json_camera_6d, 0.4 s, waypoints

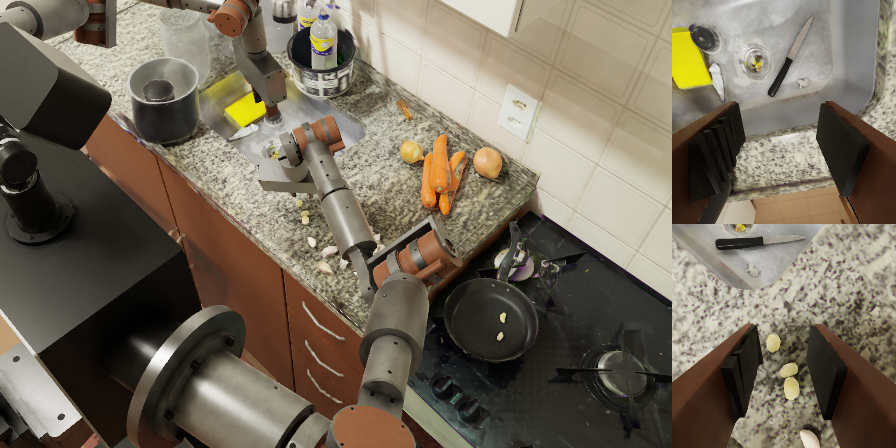R -70 -71 1430, 3 20 98, 100 6 -5, 30. L -155 -265 1505, 4 57 82, 53 68 -50, 46. Camera 1285, 0 -60 -80
{"right": {"position": [-0.070, -0.071, 1.430], "rotation": [0.065, -0.978, 0.196, 0.997, 0.057, -0.047], "gripper": 0.030}, "left": {"position": [-0.155, -0.265, 1.505], "rotation": [0.844, -0.460, 0.277, 0.535, 0.679, -0.503], "gripper": 0.046}}

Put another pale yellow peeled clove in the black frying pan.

{"right": {"position": [-0.084, -0.068, 1.430], "rotation": [0.066, -0.977, 0.202, 0.997, 0.059, -0.040], "gripper": 0.029}, "left": {"position": [-0.154, -0.265, 1.505], "rotation": [0.843, -0.457, 0.284, 0.536, 0.676, -0.505], "gripper": 0.046}}
